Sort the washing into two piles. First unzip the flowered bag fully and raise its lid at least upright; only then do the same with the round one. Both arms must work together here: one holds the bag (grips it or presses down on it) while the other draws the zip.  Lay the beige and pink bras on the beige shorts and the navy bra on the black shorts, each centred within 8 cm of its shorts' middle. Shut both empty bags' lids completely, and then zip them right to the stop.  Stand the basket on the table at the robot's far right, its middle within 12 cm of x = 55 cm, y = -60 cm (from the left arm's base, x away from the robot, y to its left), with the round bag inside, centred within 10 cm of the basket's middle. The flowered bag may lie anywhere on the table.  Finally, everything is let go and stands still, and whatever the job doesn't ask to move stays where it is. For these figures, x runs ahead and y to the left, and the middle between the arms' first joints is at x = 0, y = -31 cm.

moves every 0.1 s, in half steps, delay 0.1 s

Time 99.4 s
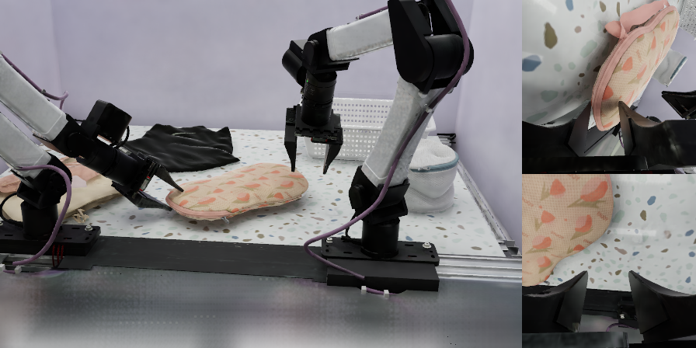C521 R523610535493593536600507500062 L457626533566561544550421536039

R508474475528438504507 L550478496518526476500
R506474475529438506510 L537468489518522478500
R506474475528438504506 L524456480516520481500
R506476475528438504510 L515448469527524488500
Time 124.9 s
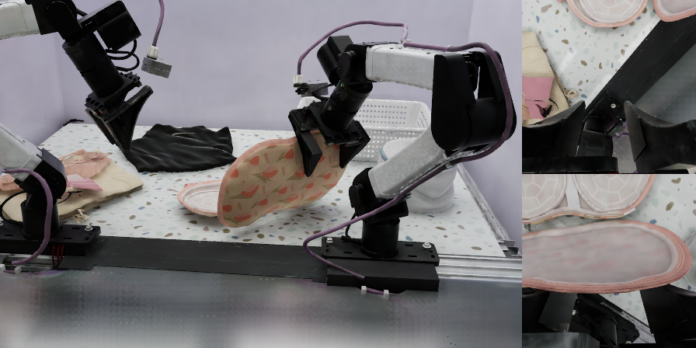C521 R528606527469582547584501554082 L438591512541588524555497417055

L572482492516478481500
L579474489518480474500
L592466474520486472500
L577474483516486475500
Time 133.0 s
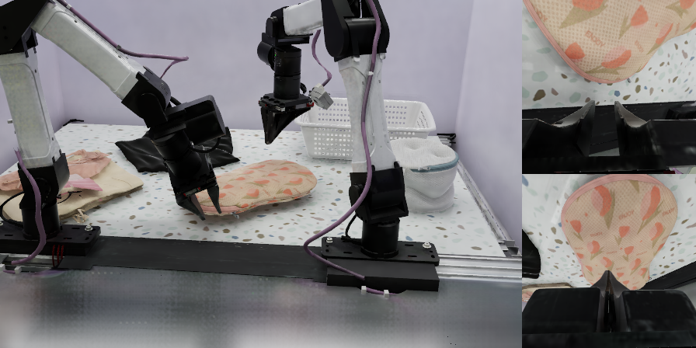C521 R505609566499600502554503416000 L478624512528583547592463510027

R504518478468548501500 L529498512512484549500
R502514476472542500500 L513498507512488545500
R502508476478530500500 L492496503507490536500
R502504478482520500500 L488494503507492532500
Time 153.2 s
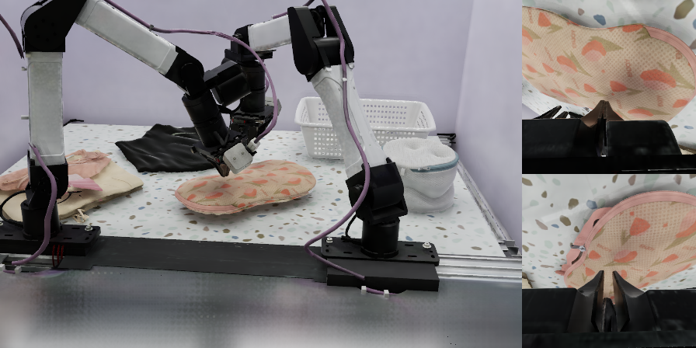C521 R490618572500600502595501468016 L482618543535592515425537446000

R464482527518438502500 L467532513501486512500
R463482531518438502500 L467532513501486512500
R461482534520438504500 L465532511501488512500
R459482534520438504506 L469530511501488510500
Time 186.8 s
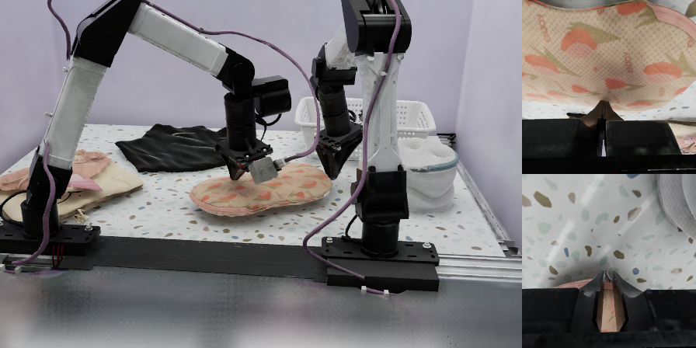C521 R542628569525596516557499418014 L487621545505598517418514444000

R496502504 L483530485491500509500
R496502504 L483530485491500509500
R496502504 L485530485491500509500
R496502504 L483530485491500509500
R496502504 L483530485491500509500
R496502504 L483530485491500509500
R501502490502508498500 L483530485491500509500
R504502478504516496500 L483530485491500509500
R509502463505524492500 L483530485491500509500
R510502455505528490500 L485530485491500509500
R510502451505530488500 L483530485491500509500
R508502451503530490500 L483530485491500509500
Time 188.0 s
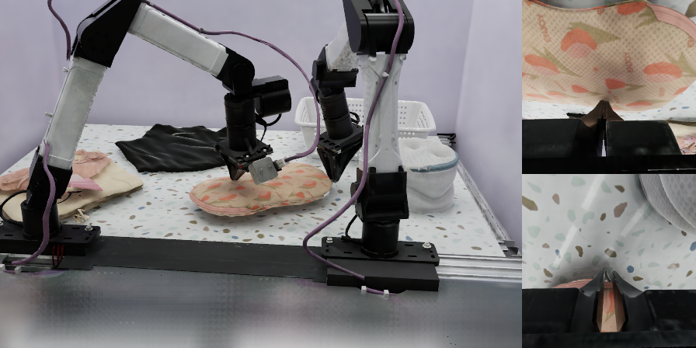C521 R543628565528595516549500413014 L487621545505598517418514444000

R507502447501534492500 L483530485491500509500
R507502447500536496500 L483530485491500509500
R505504445500540496500 L483530485491500509500
R503504446500540496500 L483530485491500509500
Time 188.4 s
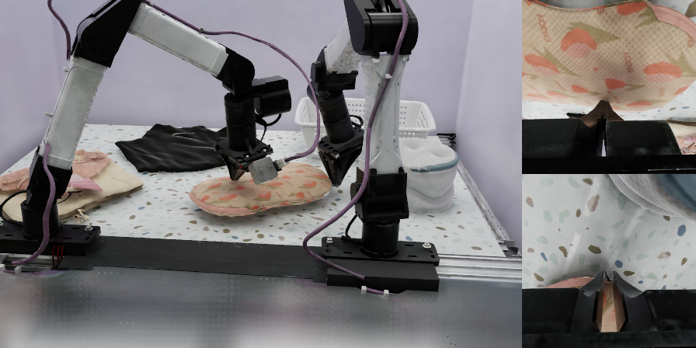C521 R544628559532594513536500407014 L487621545505598517418514444000

R497504446500544496500 L483530485491500509500
R495504446498544496500 L485530485491500509500
R492504453500544496500 L483530485491500509500
R490504459500540496500 L483530485491500509500
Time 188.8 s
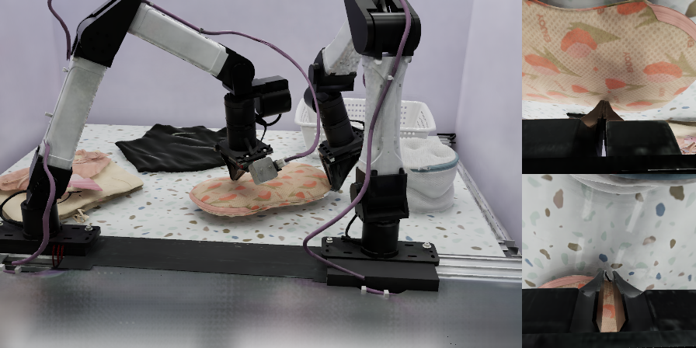C521 R543628552534594506521499402014 L487621545505598517418514444000

R489504467502534498500 L483530485491500509500
R494504478502526498500 L483530485491500509500
R494504482504520498500 L483530485491500509500
R493504487504514498500 L483530485491500509500
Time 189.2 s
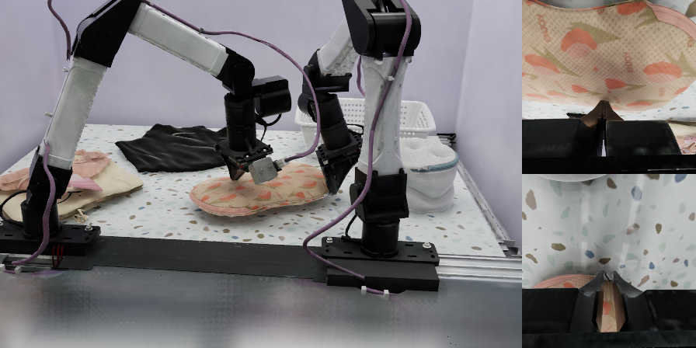C521 R541628547535594499505497400014 L487621545505598517418514444000

R491504485504512498500 L483530485491500509500
R489504487504508500500 L483530485491500509500
R491504489504506500500 L483530485491500509500
R491504491 L483530485491500509500
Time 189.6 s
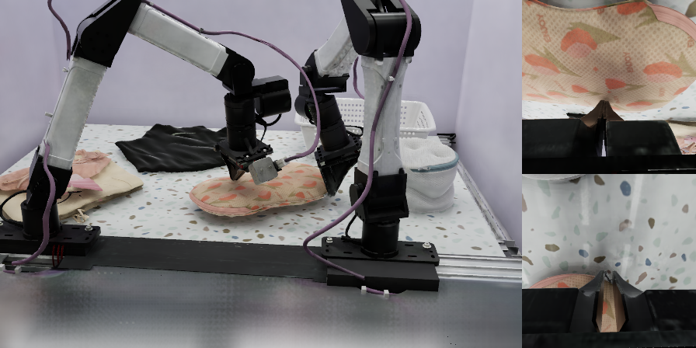C521 R540628545537593498500498400014 L487621545505598517418514444000

R491504493 L483530485491500509500
R491504493 L483530485491500509500
R491504493 L483530485491500509500
R491504493 L483530485491500509500
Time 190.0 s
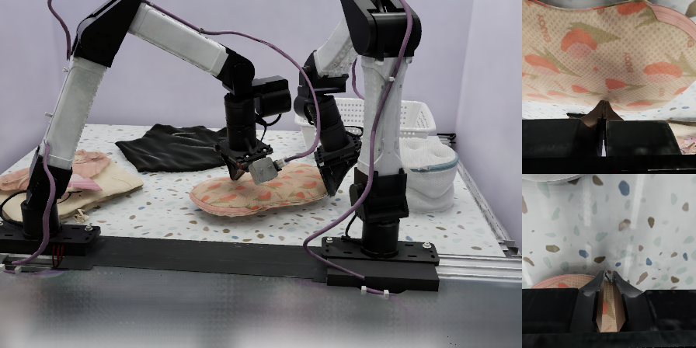C521 R540628545537593499498499400014 L487621545505598517418514444000

R491504493 L483530485491500509500
R491504493 L483530485491500509500
R491504493 L483530485491500509500
R491504493 L483530485491500509500
R491504493 L483530485491500509500
R491504493 L483530485491500509500
R491504493 L483530485491500509500
R491504493 L483530485491500509500
R496502496500498500514 L487502489493500507490
R500500502498498500513 L492474495496500504500
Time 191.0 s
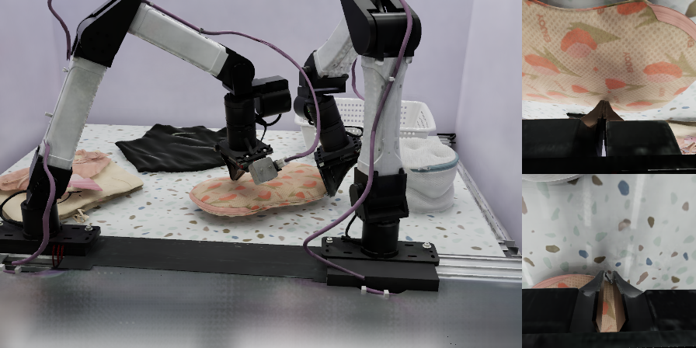C521 R540629545537593498498499400015 L487621545505598517418514444000

R502498504500498498510 L480466520490498501522
R503496512 L470456545483496493522
R505490516506498497500 L474456552485496489520
R507470515508498495500 L470458569483496485534
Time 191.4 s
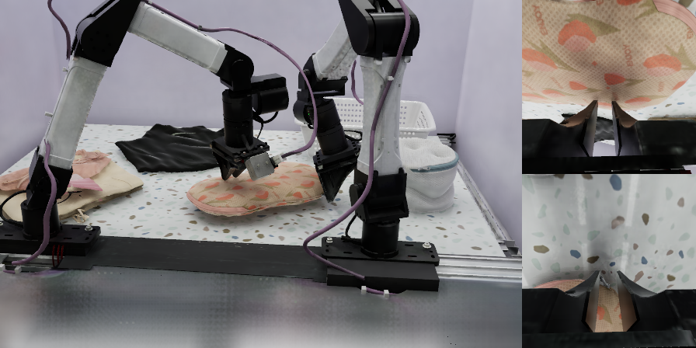C521 R539630542535593495498495400026 L483621547503599511420509441020

R511452515508498495500 L474458567480500480532
R513434515508498495500 L476456570478502476523
R512436519510498495500 L488458551484506479500
R518420521514490497500 L488472551486506479522
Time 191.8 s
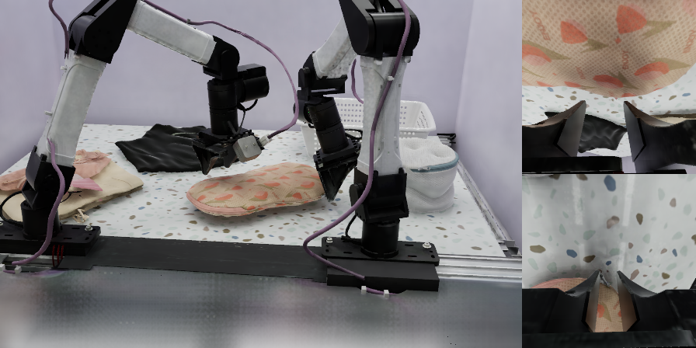C521 R539628541535593492498493400026 L475620558506600501425505434053

R525410514514482497500 L490492549484508479522
R527412514514482497500 L492500541484508481516
R535412513514470497500 L497526532489506485500
R543422510512458495500 L510546517495506488500
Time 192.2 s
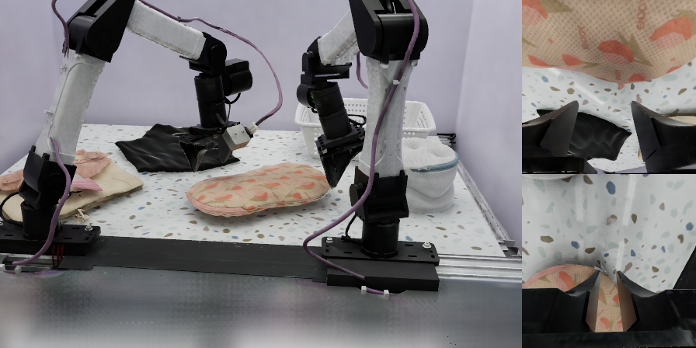C521 R540620541534594496504494400026 L471622565512599492426504432074

R539438509509464493500 L522532504499510488500
R543438510511458493506 L527538488501510492500
R547438508511452491506 L532534479501508492500
R555432507511446491507 L545522464503508492500
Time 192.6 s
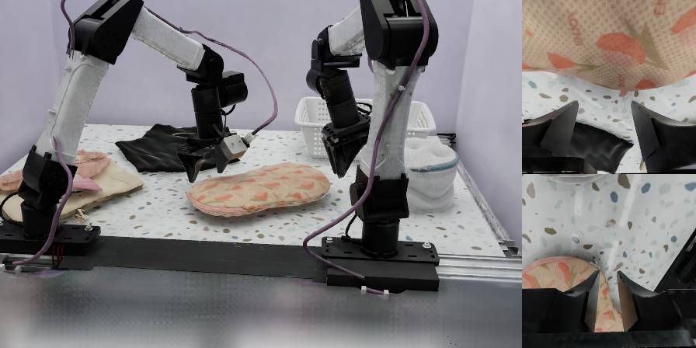C521 R543615540532595500518494402028 L470629567513599490427503432074

R559428505513442493500 L554510453501504492500
R560434501511438491500 L564498446501500492500
R560440499509436491500 L569490444501496492500
R560448497509436491500 L569490442501494494500
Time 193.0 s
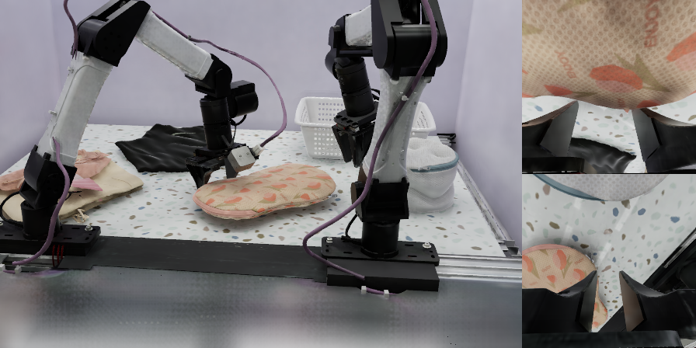C521 R548608539529595510541497409034 L476633560514599490424504435074

R560454493509436493500 L569490442501494494500
R562460493509434493500 L572488446501492494500
R562466495511434493500 L578482451503492492500
R564472498513432493500 L582478453503490492500
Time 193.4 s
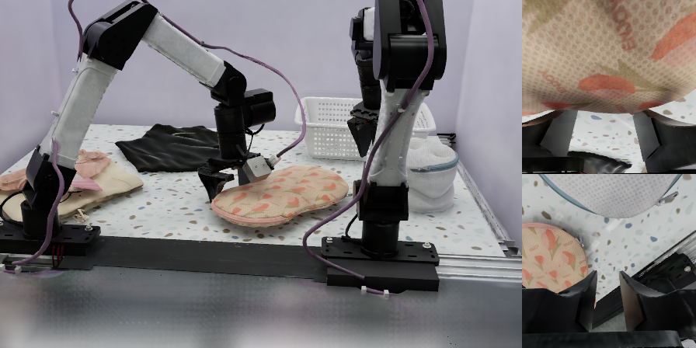C521 R557603534523596517566497425034 L484634548512599489424502435074

R566476500513432493500 L584480451503492492500
R568480500515432493500 L554452475503492492500
R568482502517430490500 L524424500503494492500
R553482509517446488500 L505426516501494494500
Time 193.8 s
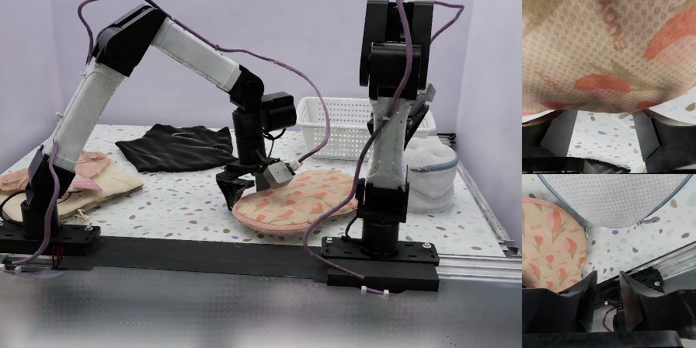C521 R563602531515597521582500442034 L493634541513599490425503434074

R553482509517446488500 L494406525501494494500
R557482509517444488500 L489388531503494492500
R553482511517454488500 L490392527503496490500
R563486507517452486500 L478388528501482490494
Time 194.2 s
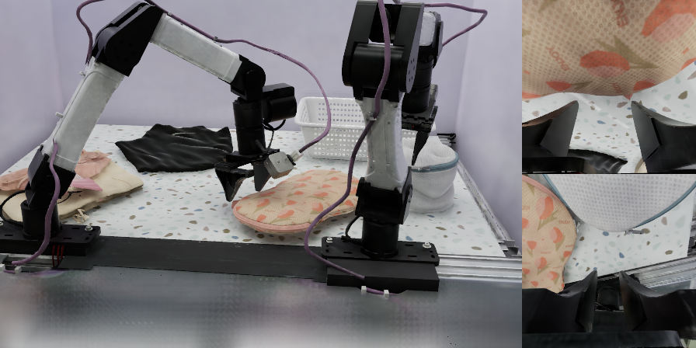C521 R570603527506597525594503465034 L492628543511599489427501432074

R563488505515446489500 L464392527495470490494
R555488507515456489500 L454404528491458493490
R543484512513468487500 L450412526489452493494
R526480520513478485500 L454420522489448493490
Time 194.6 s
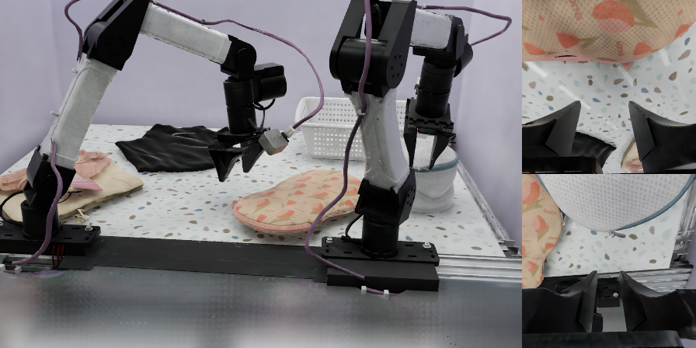C521 R576604525500596528598506482034 L486619548512599489437499422066

R520478520513486485500 L457424516487448493493
R522478520513492485500 L459426514487446491489
R522478518511496487500 L459426516489446491493
R520478518511498487500 L457424518489446491490
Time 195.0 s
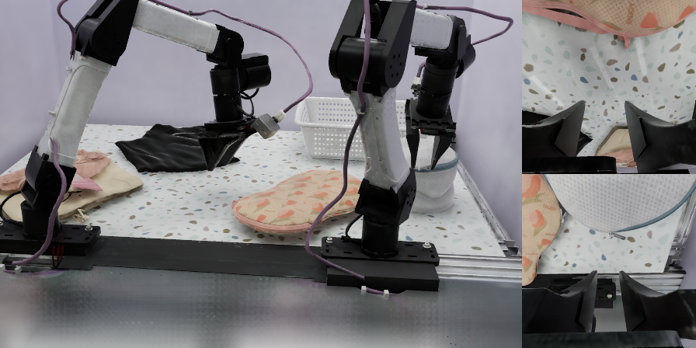C521 R577604525498596529599505489034 L478616551512598485459492409054

R518478519511500489500 L457426516489446491494
R515480515509500489500 L457428516489446491490
R511486509505500494500 L457428516489446491493
R506494503 L459426516489446491489
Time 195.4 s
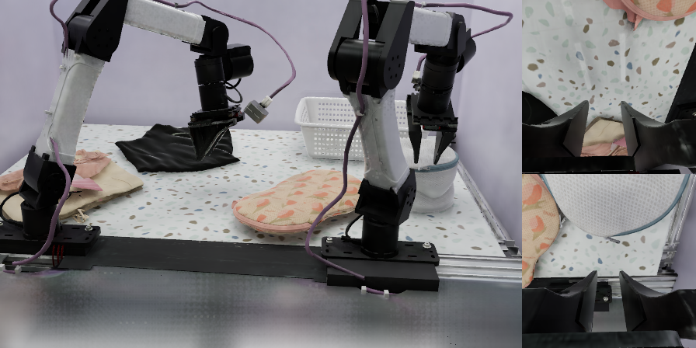C521 R578601527502594533600501490034 L470612554515597483485485402043

L459426516489446491493
R502504496 L459426516491446493490
R502504496 L459428514491446493493
R502504496 L457428514491446493489
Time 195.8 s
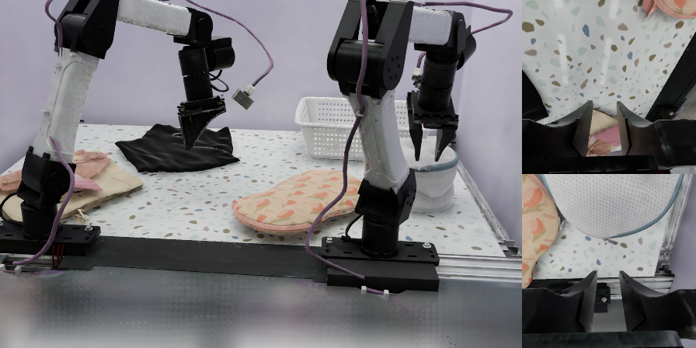C521 R579601528503594534600500491034 L462608558518596481512478403031

R502504498 L457428514491446493493
R500504498 L457428516491446493490
L457428516491446493494
L459428514493446493490
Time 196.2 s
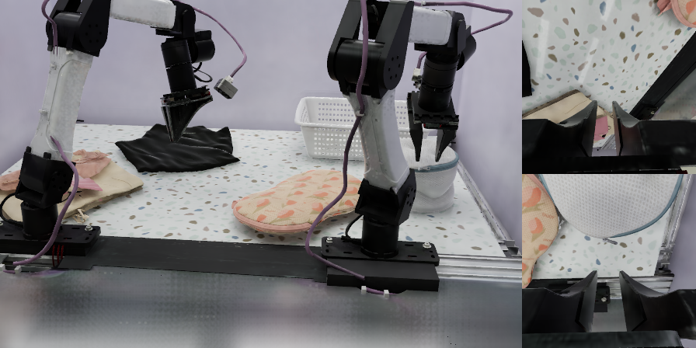C521 R579601528503594534600500491034 L454604561521596479537473411019

L457428514493446493493
L461430511494450495491
L467432511495456492495
L472438506497462494500
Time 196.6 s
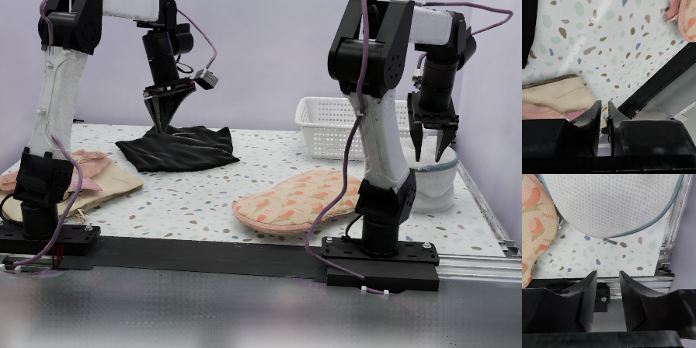C521 R579601528503594533600500491034 L446600564525595480559469426007

L486446499499476492500
L488450499501480494494
L492450501503482492494
L490450505503480492500
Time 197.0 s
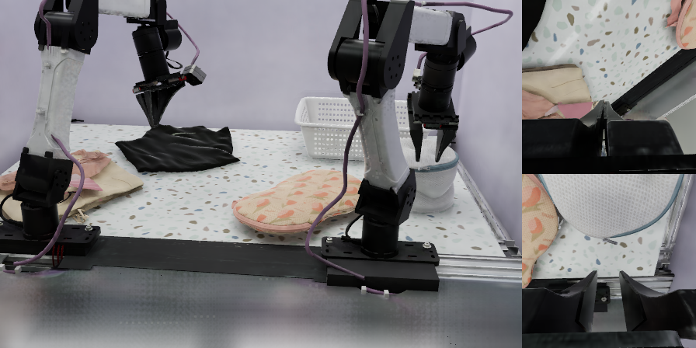C521 R579601528503594533600500491034 L443598565526594479569467436000

L487450507503480492500
L487450507505482494500
L488450505503482494500
L494456503505486494500
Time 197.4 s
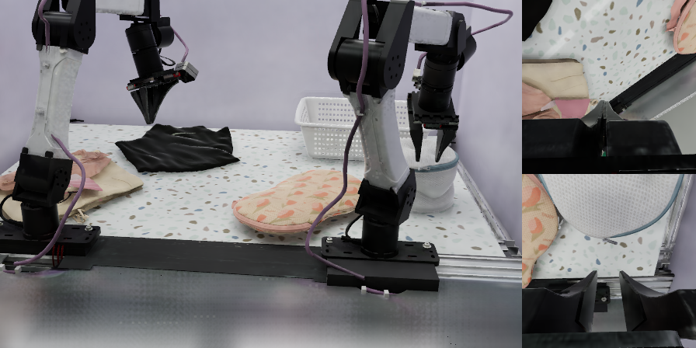C521 R579601528503594533600500491034 L441597566528594480574466442000

L498458500505492494500
L502462500507496493500
L504462500507498491500
L504462500507498491500
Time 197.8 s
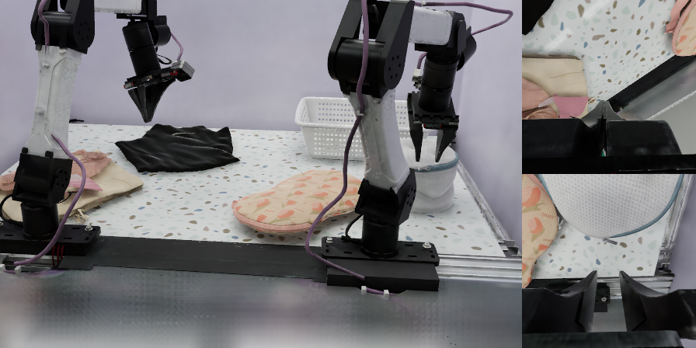C521 R579601528503594533600500491034 L439596567528594480577465446000

L504462500507498491500
L502466500507498493500
L500474498508498495500
L500484498
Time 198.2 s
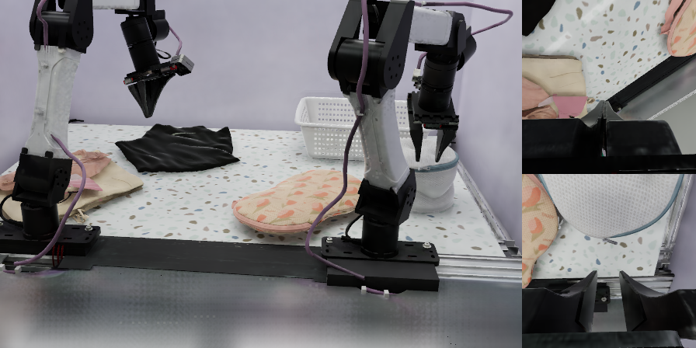C521 R579601528503594533600500491034 L440592567531593482576465446000

L500496500
L500504502
L500506502
L500508502
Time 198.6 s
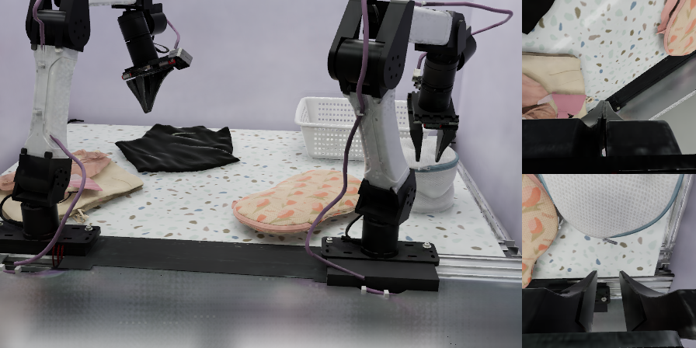C521 R579601528503594533600500491034 L440590566532593484576465446000

L500506502
L500506502
L500506502
L500506502
L500506502
L500506502
R502510502 L500506502
R505520506 L500506502
R507526507500498500500 L500506502
R507522507 L500506502
R509518509 L500506500
R511516513504496496500
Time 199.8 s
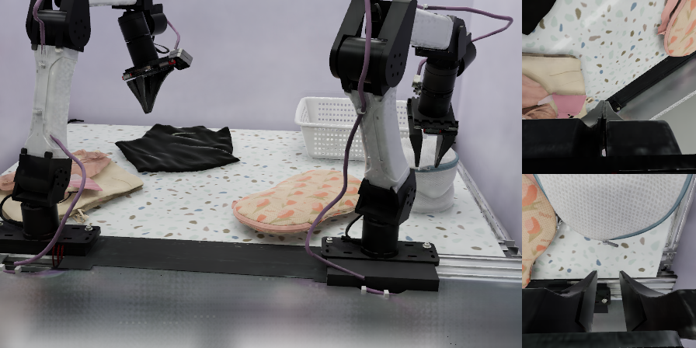C521 R579604528502595532600502490034 L440591566532593484576465446000

R511520513504494498500
R509522513504494498500
R511520511504494498500
R507514511504496498500
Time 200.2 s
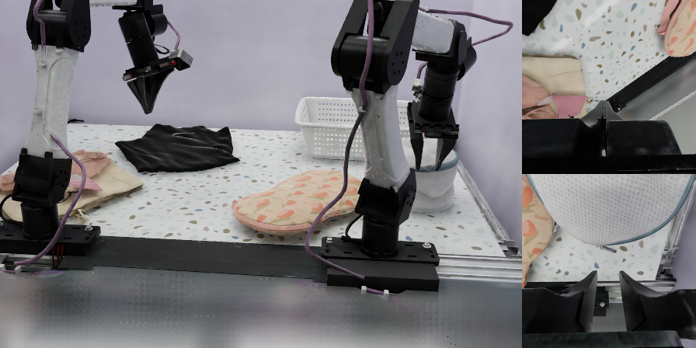C521 R580606528502595532600501492034 L440591567532593484576465446000

R507508509
R505506508
R503504506
R503504506
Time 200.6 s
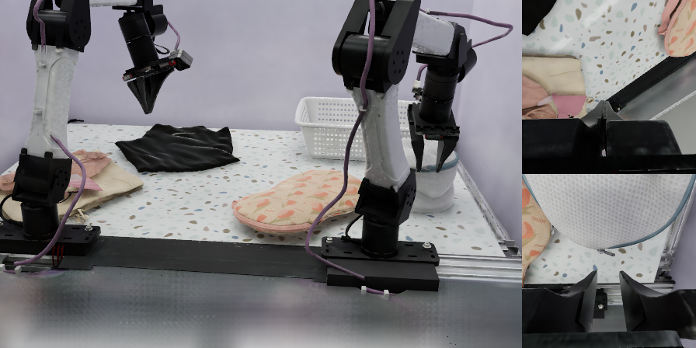C521 R580607529502595532600501492034 L440591566532593484576465446000

R503504506
R502504504
R500504504
hold
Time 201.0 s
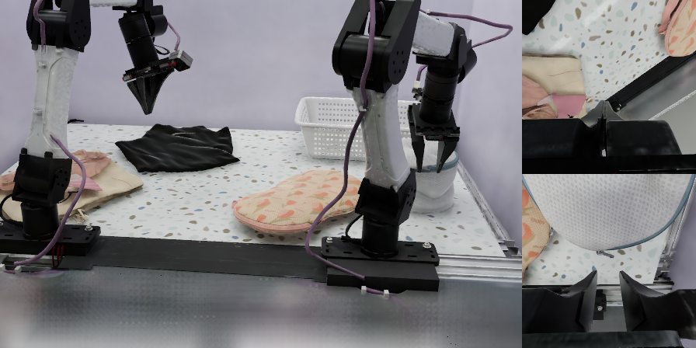C521 R581608529502594533600500493034 L440591566532593483576465446000

hold
hold
hold
hold
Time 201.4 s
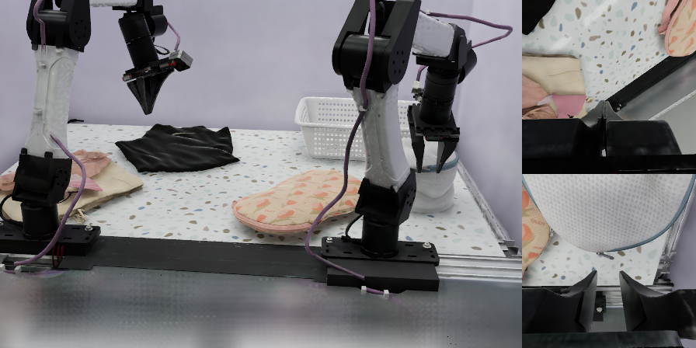C521 R581608530502594534600500493034 L440591566532593483576465446000

hold
R501502506
R501504510
R501504516
R504504518
R502500522
R502496524
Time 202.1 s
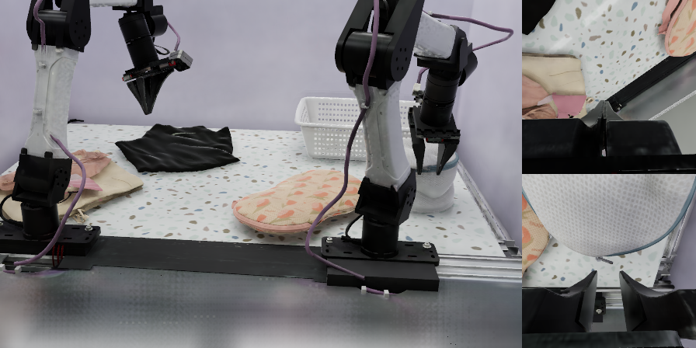C521 R581609531501595533600501494034 L440591566531593483576465446000

R502494522
R503490516
R505488514504504496500
R505486512504504496500
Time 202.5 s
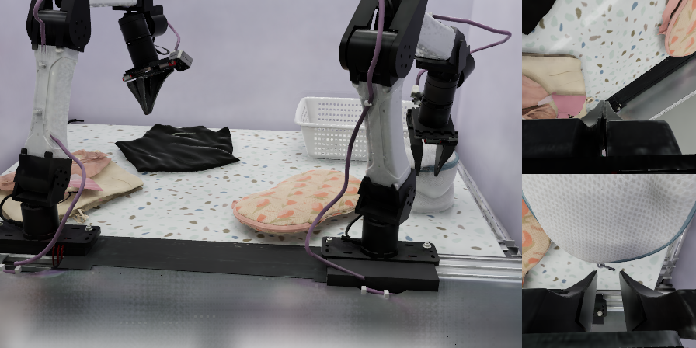C521 R581610532500595532600502494034 L440591566531593483576465446000

R505486512504504496500
R505486510
R507486509
R509488507
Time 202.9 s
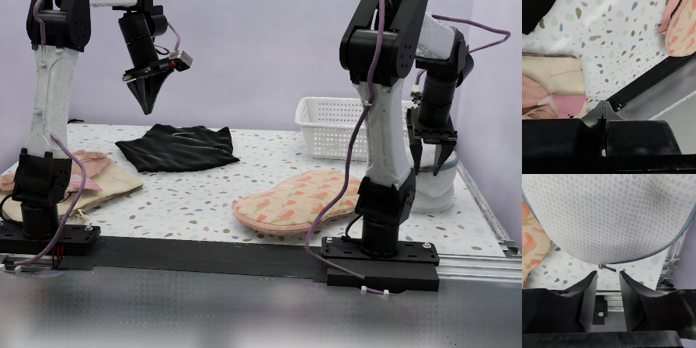C521 R581610533500595533600502493034 L440591566531593483576465446000

R506490505
R504494502
hold
hold
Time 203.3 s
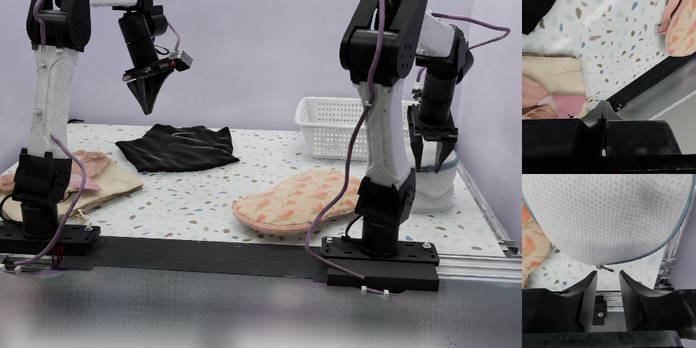C521 R581609534502594533600501492034 L440591566531593483576465446000

hold
hold
R500498500500498500465
R500498500500498500465
R500498500500498500478
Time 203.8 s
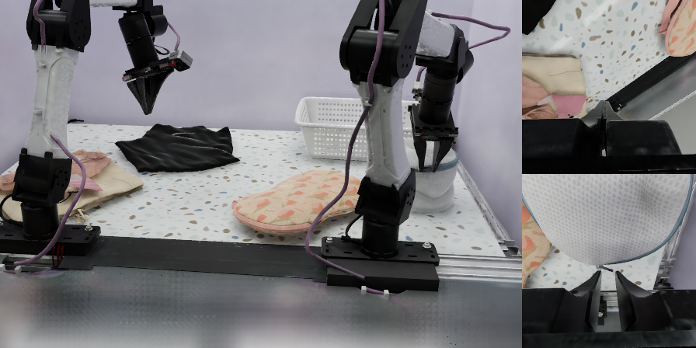C521 R582609534502594533600500492018 L440591566531593483576465446000

R498500500500498500487
R498500500500500500487
R498500500500498500487
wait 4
R498480500
R496460502
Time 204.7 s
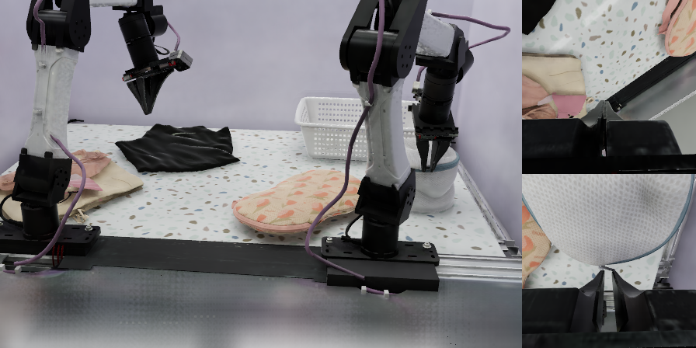C521 R582609534502594533600500492014 L440591566531593483576465446000

R494444503
R492436503502500498490
R486440497
R481442492
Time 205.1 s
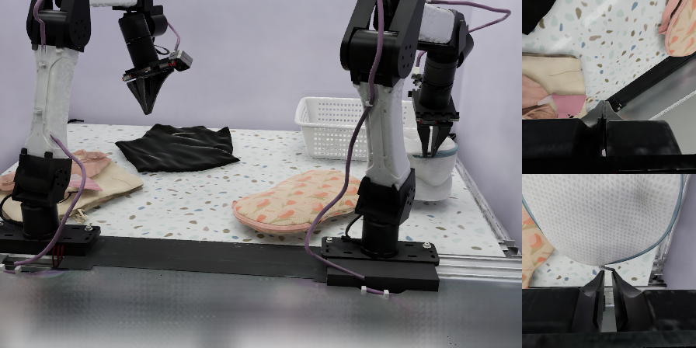C521 R581601535503594535600499494013 L440591566531593483576465446000

R465438493496508502490
R451434494496512504490
R453448494496512504490
R441468491496518504490
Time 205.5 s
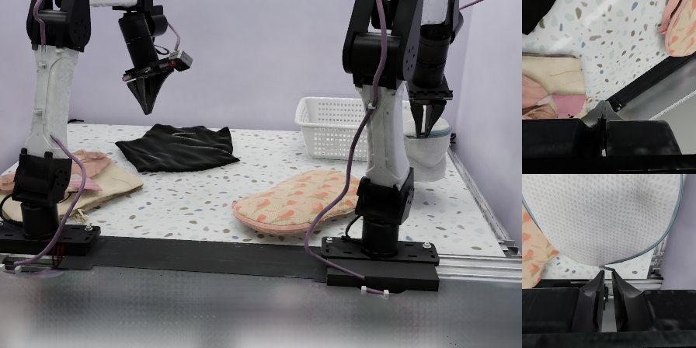C521 R576590536503593536600498496013 L440591566531593483576465446000

R431490490494522505490
R427500492494522503490
R423502497496524502490
R426508498496530502490
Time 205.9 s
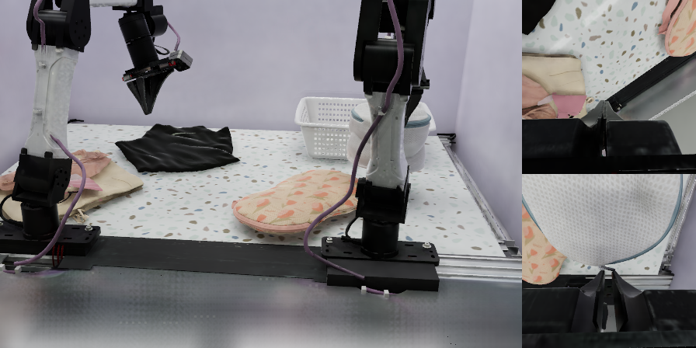C521 R565586536503594535600499495013 L440591566531593483576465446000

R432510498496530500490
R430512500496532500490
R430514500496534498490
R438512501498532498490
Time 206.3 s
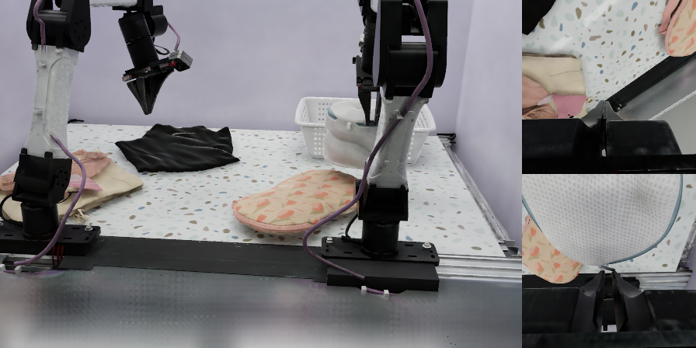C521 R551586537503594534600500491013 L440591566531593483576465446000

R436512506498534498490
R435512512498536496490
R439508515499532494490
R433504520502532496490
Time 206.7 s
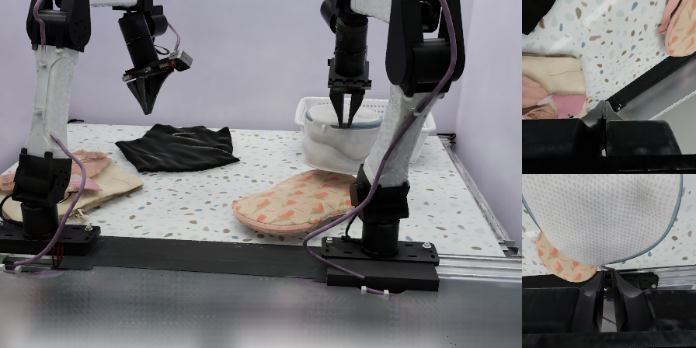C521 R538587536504595532599501485013 L440591566531593483576465446000

R435502520504534496490
R439502519503532494490
R435504520503532494490
R435504520503532492490
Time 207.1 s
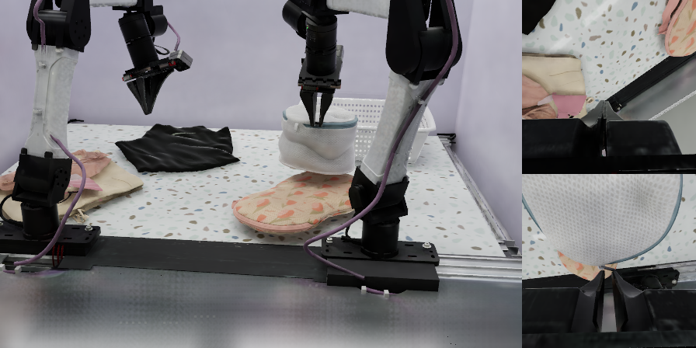C521 R526587537505595531598501479013 L440591566531593483576465446000

R441504519503530492490
R437504520503528492490
R437506520503528492490
R443506519505528490490
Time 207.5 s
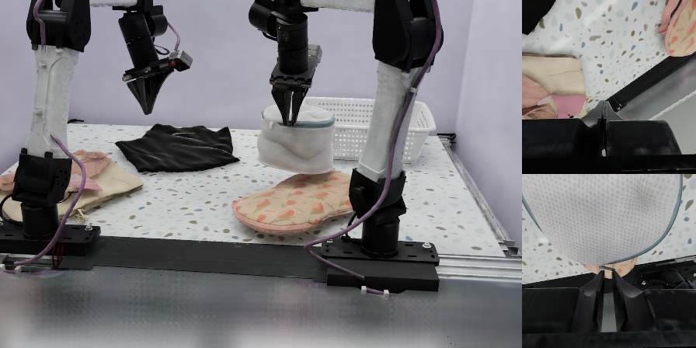C521 R514587538507595530596502472013 L440591566531593483576465446000

R439506519505526490490 L506500499494490501500
R437506520505528490490 L512502499488478501500
R445506519505526490490 L514504499484474501500
R441508519505524490490 L520506500482468500500
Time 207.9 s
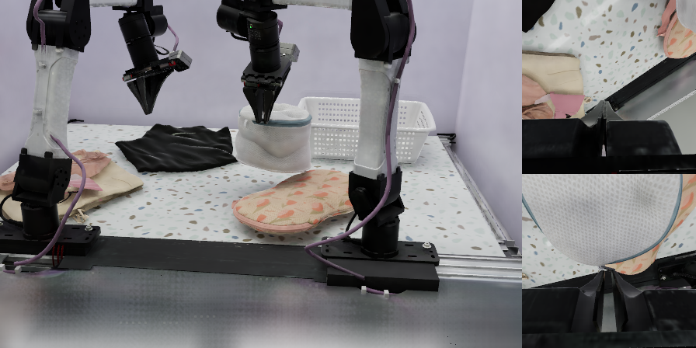C521 R499586540509595529594502465013 L440591566531593483579465450000

R441510517505524490490 L524508500478466500500
R447508519507524489490 L526510502478466498500
R441510519507524493490 L528512502476464498500
R443512519509524493490 L530512503476462498500
